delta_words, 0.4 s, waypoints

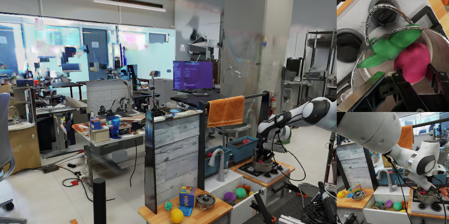R 602 677 1430, -20 97 12, -98 -21 0, 38. Camera 860, 0 23 97, 100 0 0

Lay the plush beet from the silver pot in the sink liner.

R left 1 up 56 near 1 ccw 2 close 38
